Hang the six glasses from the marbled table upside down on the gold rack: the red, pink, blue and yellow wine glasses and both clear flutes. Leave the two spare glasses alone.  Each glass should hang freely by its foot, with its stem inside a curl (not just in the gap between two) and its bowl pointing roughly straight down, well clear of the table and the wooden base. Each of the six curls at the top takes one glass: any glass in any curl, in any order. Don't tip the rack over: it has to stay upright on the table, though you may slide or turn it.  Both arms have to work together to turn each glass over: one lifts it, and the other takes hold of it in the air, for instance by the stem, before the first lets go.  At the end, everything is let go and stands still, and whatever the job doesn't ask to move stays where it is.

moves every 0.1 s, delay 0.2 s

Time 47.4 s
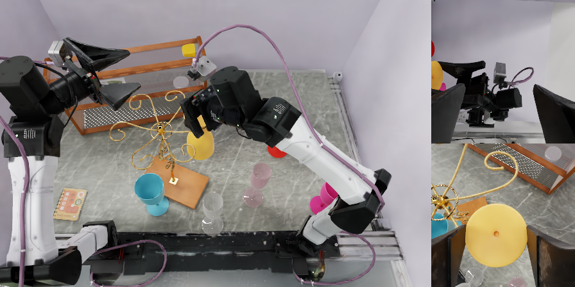C559 R486649362436548560569502572075 L454611363570500572499400502089

R503501497
R503501497
R503501497
R503501497
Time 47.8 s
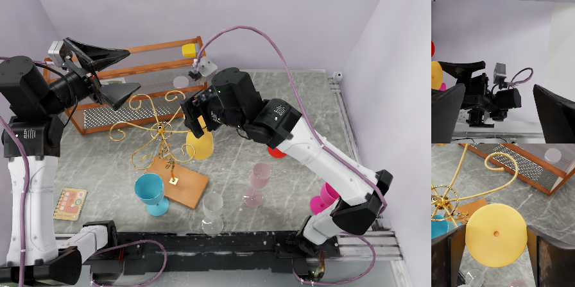C559 R486649362435547560569503572075 L454611363570500572499400502089

R503501498
R502501498
R501501499
hold
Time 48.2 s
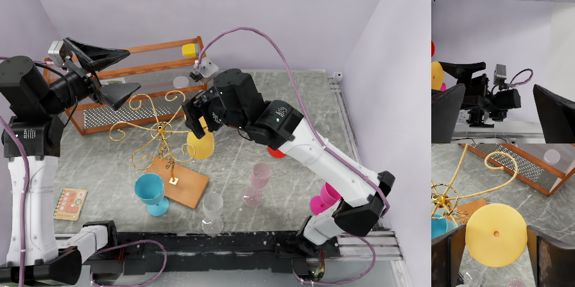C559 R486649362435546560569501573075 L454611363570500572499400502089

hold
hold
hold
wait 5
R500501500500500500515
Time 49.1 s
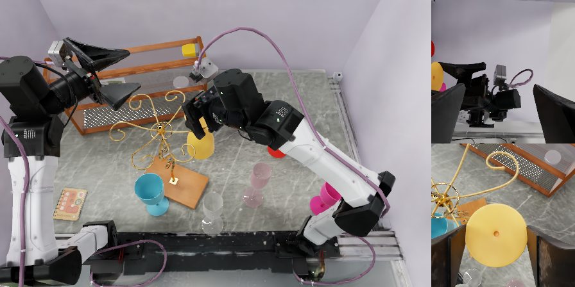C559 R486649362435546560568501573075 L454611363570500572499400502089

R500502500500500500515
R500502500500500500514
hold
R501488498
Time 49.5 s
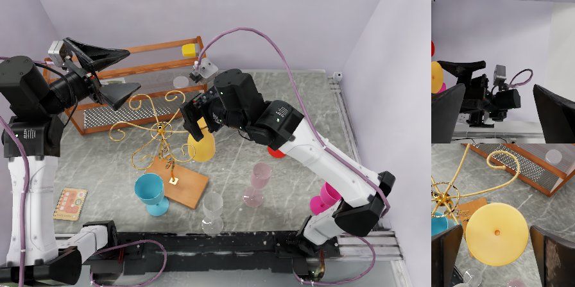C559 R486650361434547559568501574089 L454611363570500572499400502089

R501476496500501501500
R504466482
R504461471500502503500
R503482459498502501500
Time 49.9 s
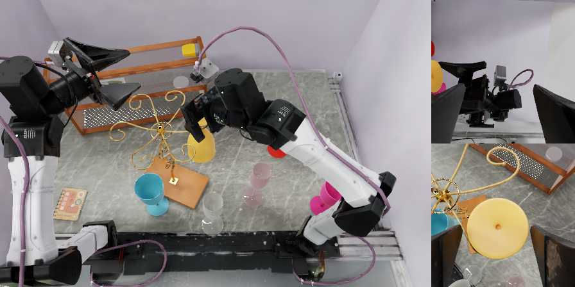C559 R487647360434547559567501574089 L454611363570500572499400502089

R507498456497504498500
R511503461498506498500
R512506464499508499500
R509512466499508500500
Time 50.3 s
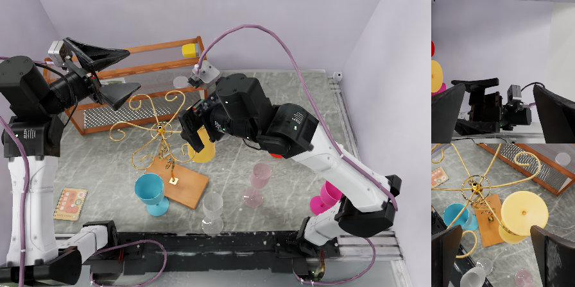C559 R486639346431546556564503577089 L454611363570500572499400502089

R506515470499508500500
R500519472500508500500
R496520474501509501500
R494520477501509502500
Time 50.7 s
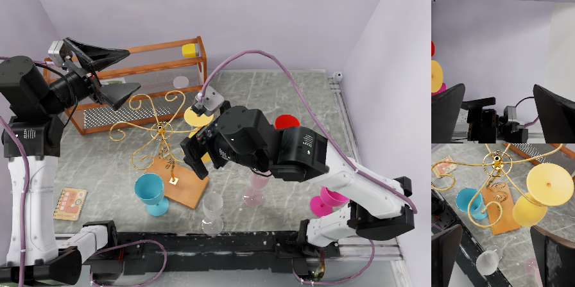C559 R488642332431547555564503577089 L454611363570500572499400502089

R489522480501509503500
R485521483502510504500
R482521484502510505500
R478523485502509505500
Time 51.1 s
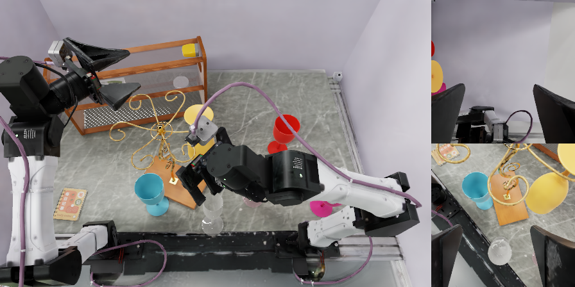C559 R486652321434550556565500576089 L454611363570500572499400502089

R474526487503509504500
R471529489503508503500
R467533490503508503500
R465534491503507503500
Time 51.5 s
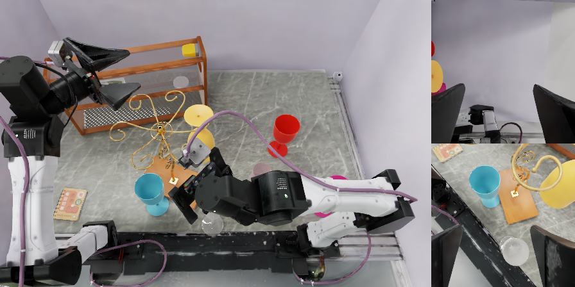C559 R482659315434548558566500575089 L454611363570500572499400502089

R466531493503507504500
R465531495503507504500
R465532497503507504500
R465533499503506504500
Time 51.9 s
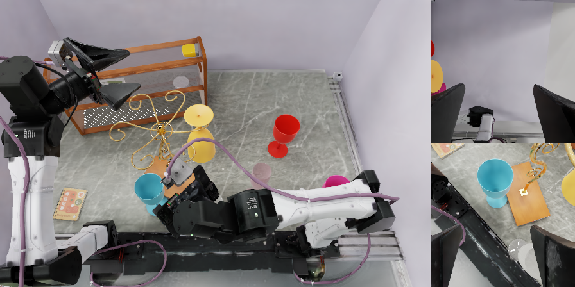C559 R473671310436548559567498574089 L454611363570500572499400502089

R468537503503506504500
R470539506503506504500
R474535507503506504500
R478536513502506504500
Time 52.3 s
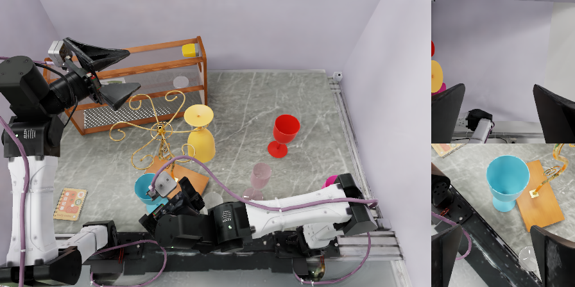C559 R466681309437548561568497573089 L454611363570500572499400502089

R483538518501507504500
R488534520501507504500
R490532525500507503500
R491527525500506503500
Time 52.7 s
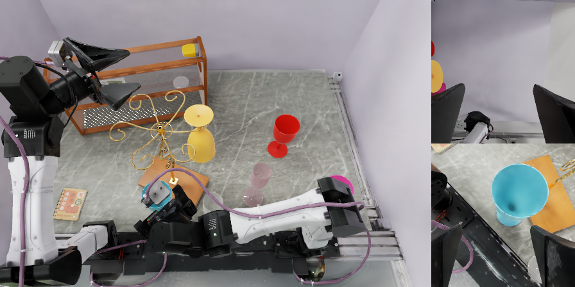C559 R461692310437547562570498572089 L454611363570500572499400502089

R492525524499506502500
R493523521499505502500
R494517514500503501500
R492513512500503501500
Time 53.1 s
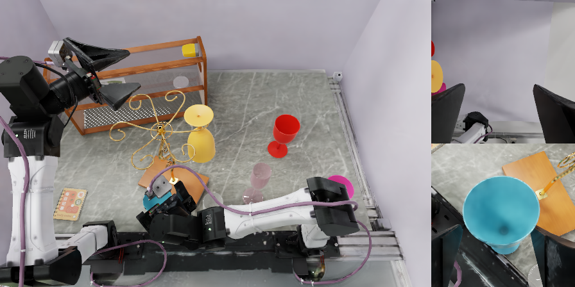C559 R460699317440547565573500568089 L454611363570500572499400502089

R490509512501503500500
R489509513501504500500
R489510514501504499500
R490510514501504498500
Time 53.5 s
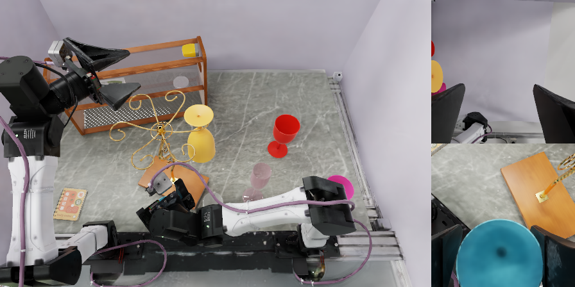C559 R459701319440546565574502567089 L454611363570500572499400502089

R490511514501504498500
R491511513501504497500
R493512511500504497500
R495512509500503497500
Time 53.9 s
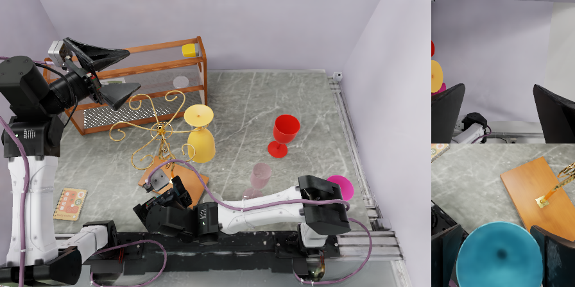C559 R457701322441545566575503566089 L454611363570500572499400502089

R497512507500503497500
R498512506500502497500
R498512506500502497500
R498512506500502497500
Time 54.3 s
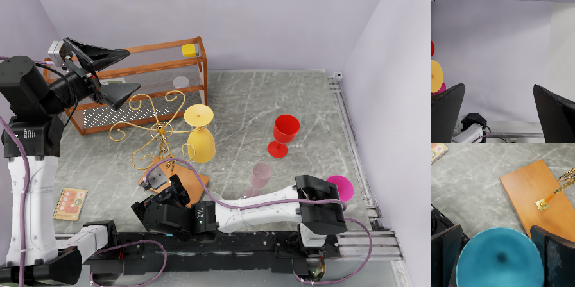C559 R455701323441545567576503565089 L454611363570500572499400502089

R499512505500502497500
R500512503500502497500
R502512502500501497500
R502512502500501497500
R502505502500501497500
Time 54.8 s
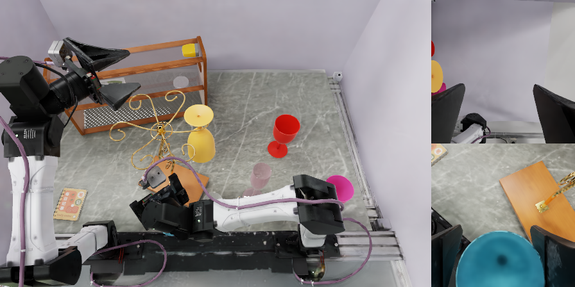C559 R455701324442545568577503564089 L454611363570500572499400502089

R503498502500501497500
R503495500500501497500
R503492499
R503491496500500499500
R503489494500499500500
R504491491
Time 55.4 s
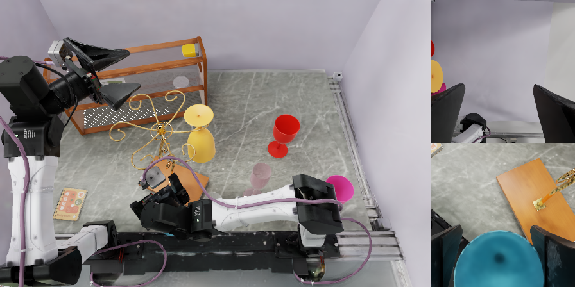C559 R456701324444547568577499564089 L454611363570500572499400502089

R507493488500497501500
R509493487500497502500
R512494484500496502500
R512494483500496502500
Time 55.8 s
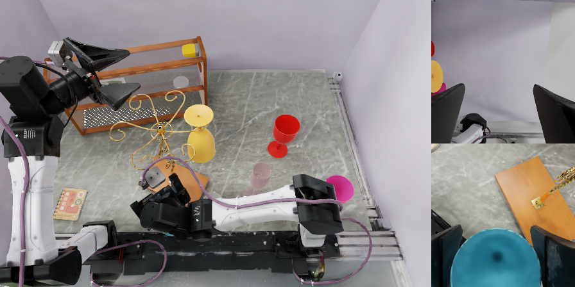C559 R456702324444548568577498564089 L454611363570500572499400502089

R510495484500496503500
R507496487500497503500
R506499489500497503500
R503498494500499503500
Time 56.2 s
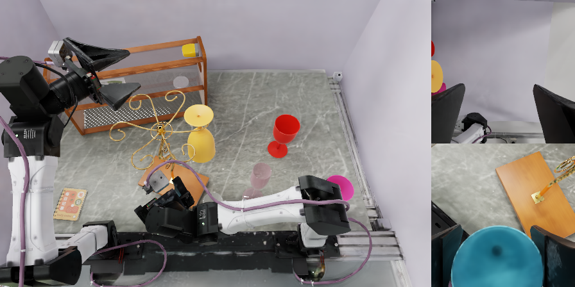C559 R459702321443548566575498566089 L454611363570500572499400502089

R501498497
R501499498
R501499498
R501499497
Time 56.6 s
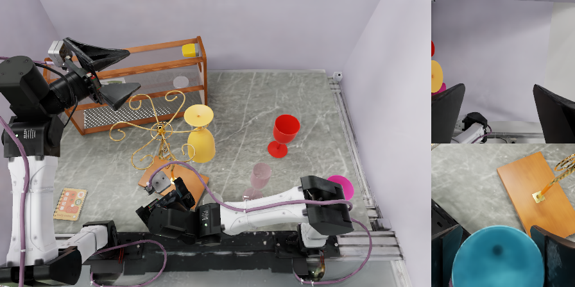C559 R459702320442547566575500566089 L454611363570500572499400502089

R501499496
R501499496
R502499497
R503500498
R503500498
R502501498
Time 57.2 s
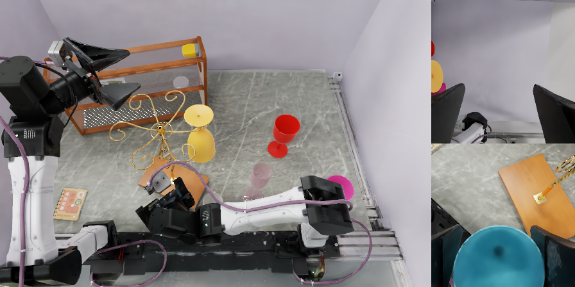C559 R459701320441546566575501566089 L454611363570500572499400502089

R502500498
R501500498
R500496501500501499500
R499491505
R499488506500502499500
R498484506
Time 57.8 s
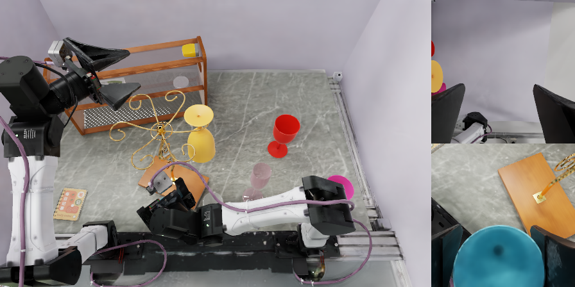C559 R460701320441546566575501567089 L454611363570500572499400502089

R496480506500502502500
R494476505500502504500
R493476504500502505500
R493475503500502506500
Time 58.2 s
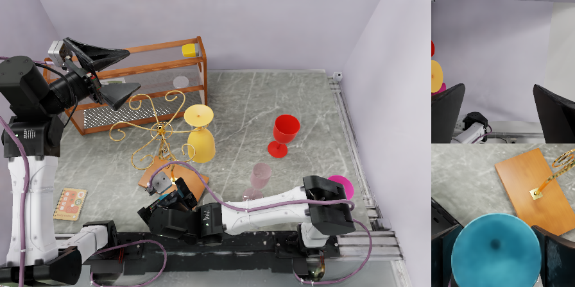C559 R461702320443549565574497567089 L454611363570500572499400502089

R493479502500502506500
R493482501500501506500
R493483501500501506500
R492483501500501506500
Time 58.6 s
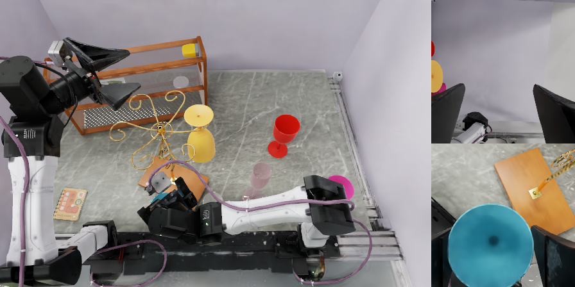C559 R461701320443550565574497567089 L454611363570500572499400502089

R493483501500502506500
R493483501500502506500
R493483502500502506500
R493483503500502506500
R493483503501502506500
R493483503501502506500
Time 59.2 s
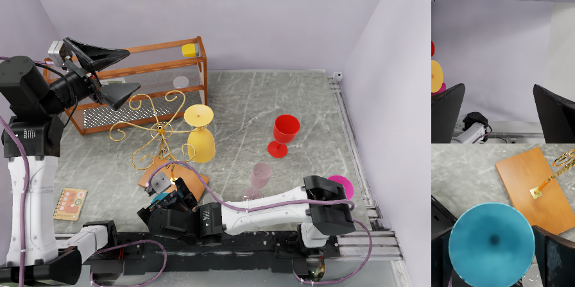C559 R461702319443550565574497567089 L454611363570500572499400502089

R494484503501502506500
R496488503501502505500
R498492503501502503500
R499494503
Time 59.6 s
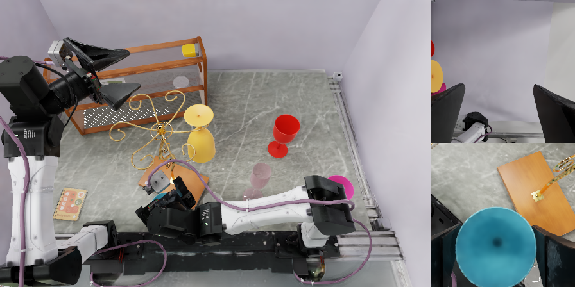C559 R460699319442548565574499567089 L454611363570500572499400502089

R499495502
R500497502
hold
hold
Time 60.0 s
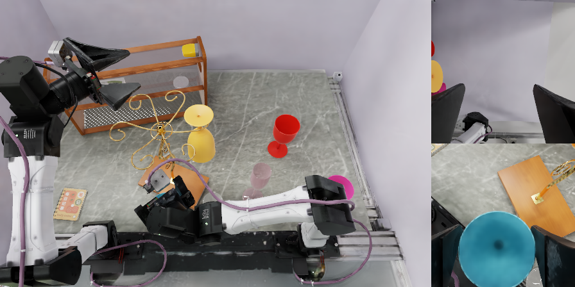C559 R459698320442547566575500566089 L454611363570500572499400502089

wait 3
R502506498500499500500
R503511496
R504515496
R506520497
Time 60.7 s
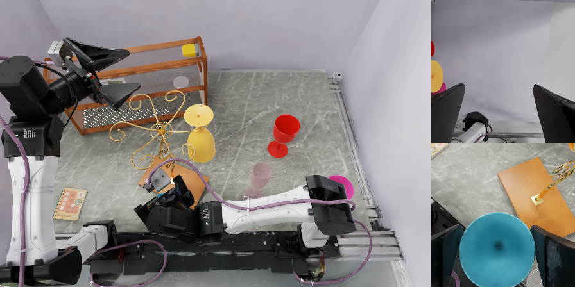C559 R459697320441546566575501566089 L454611363570500572499400502089

R505519497500499497500
R504518497500499497500
R503518498500499497500
R504519498500499496500
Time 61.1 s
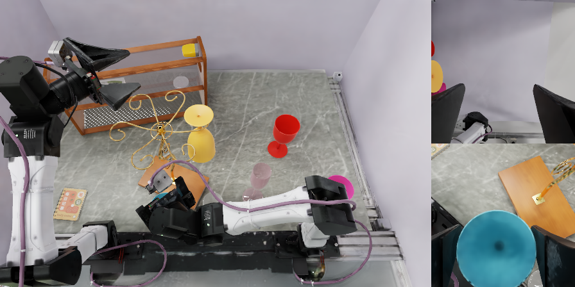C559 R459699320440545566575502566089 L454611363570500572499400502089

R504516499500499496500
R504511500500499496500
R504511500500499496500
R504511499500499496500
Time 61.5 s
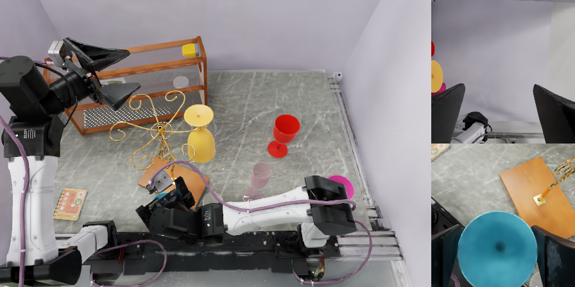C559 R459699320440545566575503566089 L454611363570500572499400502089

R504511499500499496500
R504511499500499496500
R504511499500499496500
R504511499500499496500
R504511499500499496500
R504511500500499496500
R504510499500499496500
R503509499
R501507499
R501505499
R500504499
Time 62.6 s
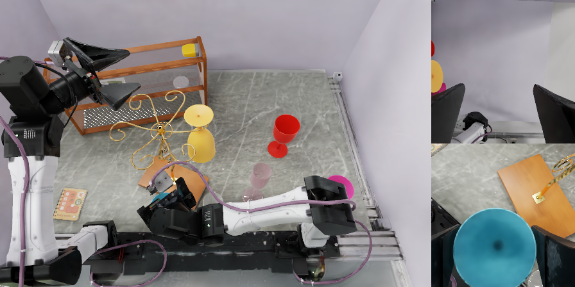C559 R460700320441546566575502566089 L454611363570500572499400502089

R500504499
R500503500
R500503500
R500503500
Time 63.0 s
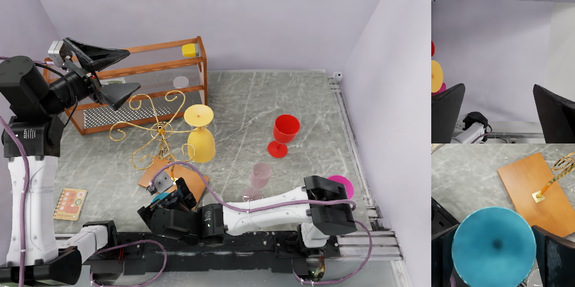C559 R460701320441546566575501566089 L454611363570500572499400502089

R500502500
hold
hold
hold
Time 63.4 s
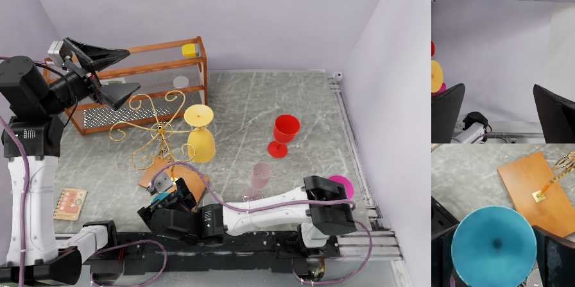C559 R460701320441547566575500567089 L454611363570500572499400502089

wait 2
R499500500500500501491
R499499500500501501491
R499499500500501501480
R499499500500501501486
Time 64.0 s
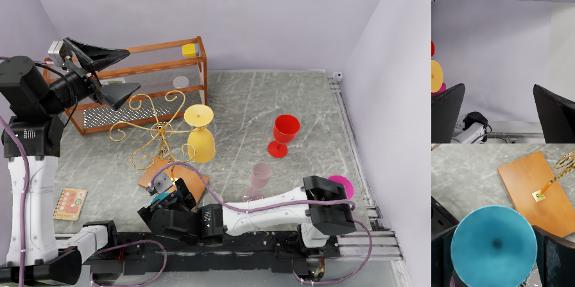C559 R460701320441547566574500567084 L454611363570500572499400502089

R499484501500501502488
R499469500500501502488
R499468500500501502488
R501456499499503505490
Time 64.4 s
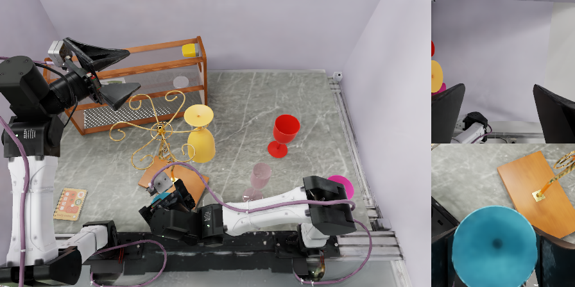C559 R460701320441547566574500567081 L454611363570500572499400502089

R505450498499504508490
R513443495497505511490
R518434493496506515490
R517438494496506516490
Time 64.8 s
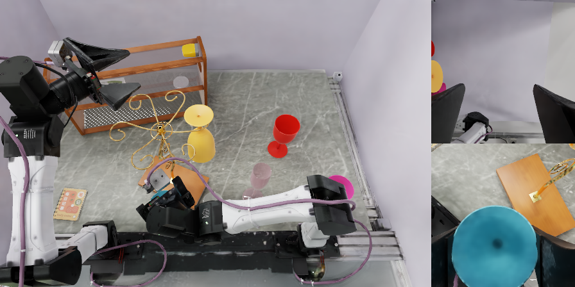C559 R461696319443549566575498566081 L454611363570500572499400502089

R520437495496507518490
R522441495495508518490
R524445495495508516490
R527442496494508518490
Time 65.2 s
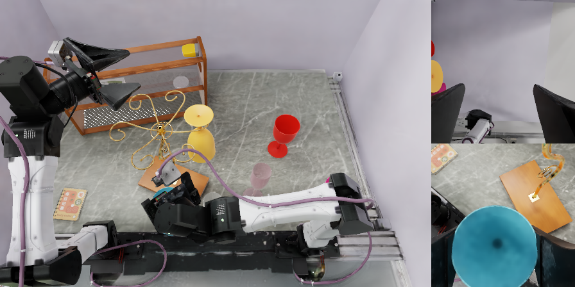C559 R465684317440546566576508564081 L454611363570500572499400502089

R530439499493508520490
R534440501493509521490
R527450502494508517490
R528452503494508517490
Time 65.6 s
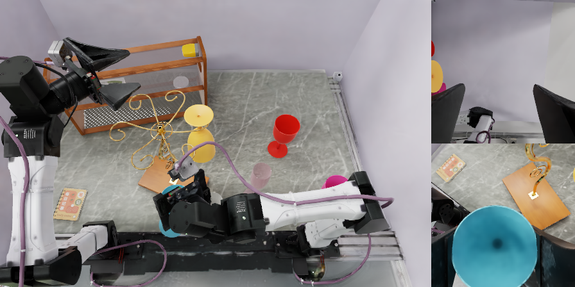C559 R472673315438542566577520560081 L454611363570500572499400502089

R530454505494508517490
R536453506493508518490
R530458506495507516490
R532458509494507516490
